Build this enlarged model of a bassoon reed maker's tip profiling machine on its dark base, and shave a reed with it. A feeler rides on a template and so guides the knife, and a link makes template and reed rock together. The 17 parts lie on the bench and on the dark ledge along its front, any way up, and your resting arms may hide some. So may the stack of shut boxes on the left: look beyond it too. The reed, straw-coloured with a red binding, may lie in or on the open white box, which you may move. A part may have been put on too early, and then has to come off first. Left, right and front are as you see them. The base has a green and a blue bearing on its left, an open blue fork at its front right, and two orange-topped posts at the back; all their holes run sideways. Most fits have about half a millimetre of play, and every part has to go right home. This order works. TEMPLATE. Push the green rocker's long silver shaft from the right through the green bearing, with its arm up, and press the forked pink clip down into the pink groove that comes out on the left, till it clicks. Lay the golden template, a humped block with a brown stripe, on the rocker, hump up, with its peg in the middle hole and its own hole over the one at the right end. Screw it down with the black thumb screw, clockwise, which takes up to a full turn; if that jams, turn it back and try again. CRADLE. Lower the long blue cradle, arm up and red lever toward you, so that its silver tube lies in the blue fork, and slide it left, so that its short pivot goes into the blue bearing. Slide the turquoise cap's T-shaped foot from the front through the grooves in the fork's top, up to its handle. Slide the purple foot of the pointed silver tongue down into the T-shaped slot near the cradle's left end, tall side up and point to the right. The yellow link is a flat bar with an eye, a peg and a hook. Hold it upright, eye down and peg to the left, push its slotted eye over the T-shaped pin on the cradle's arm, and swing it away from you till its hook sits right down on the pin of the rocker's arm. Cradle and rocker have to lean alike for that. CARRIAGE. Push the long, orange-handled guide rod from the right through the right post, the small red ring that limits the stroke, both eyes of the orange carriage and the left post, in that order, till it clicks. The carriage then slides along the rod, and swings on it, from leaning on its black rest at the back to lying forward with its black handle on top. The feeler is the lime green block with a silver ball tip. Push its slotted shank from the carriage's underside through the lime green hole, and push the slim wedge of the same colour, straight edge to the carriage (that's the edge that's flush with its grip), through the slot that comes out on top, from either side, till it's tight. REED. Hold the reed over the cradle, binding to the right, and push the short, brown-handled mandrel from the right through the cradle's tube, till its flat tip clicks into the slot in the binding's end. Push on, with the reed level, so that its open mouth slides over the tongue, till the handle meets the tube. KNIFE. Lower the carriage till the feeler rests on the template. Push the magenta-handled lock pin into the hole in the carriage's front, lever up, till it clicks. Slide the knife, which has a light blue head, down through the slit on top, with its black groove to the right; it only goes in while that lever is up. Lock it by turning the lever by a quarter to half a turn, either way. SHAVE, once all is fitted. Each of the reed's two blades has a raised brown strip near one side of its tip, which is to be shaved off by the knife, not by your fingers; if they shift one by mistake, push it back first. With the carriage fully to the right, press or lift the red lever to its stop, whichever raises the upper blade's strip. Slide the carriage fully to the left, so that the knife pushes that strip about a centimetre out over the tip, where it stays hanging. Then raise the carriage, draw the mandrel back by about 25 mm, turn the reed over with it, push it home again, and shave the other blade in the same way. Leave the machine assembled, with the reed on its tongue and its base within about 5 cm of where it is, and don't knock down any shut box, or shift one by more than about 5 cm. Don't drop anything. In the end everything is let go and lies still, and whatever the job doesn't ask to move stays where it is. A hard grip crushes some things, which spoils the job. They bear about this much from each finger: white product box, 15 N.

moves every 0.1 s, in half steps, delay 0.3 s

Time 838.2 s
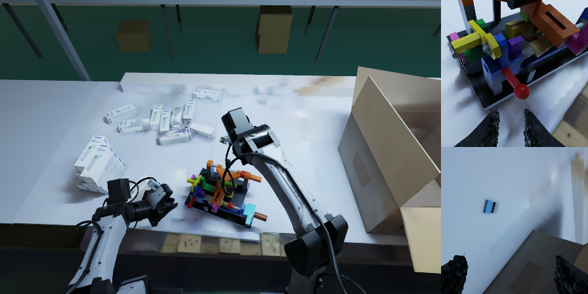C551 R534646370539571559535430562068 L459681334568558545560493420022

R540564532452456470506
R540570532453456472500
R538574534453456474500
R536584530451458478500
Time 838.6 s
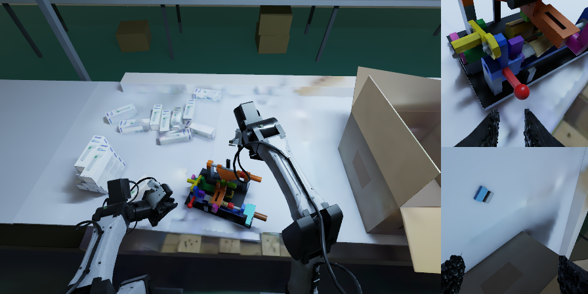C551 R541652376541575552513439578073 L459681334568558545560493420022

R536588532451458480500
R521572521461466488500
R517580513461470490500
R513586511462472492500
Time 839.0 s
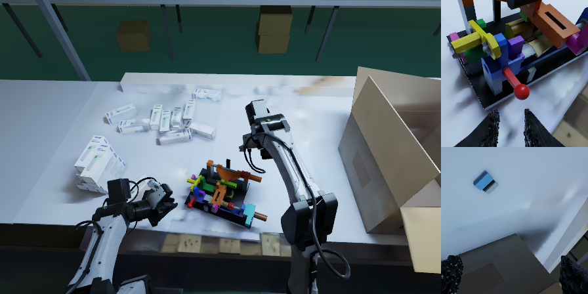C551 R549660383542579544491455589074 L459681334568558545560493420022

R513592515462474492500
R519606513460476494500
R520610509460476496500
R518606507462476496500
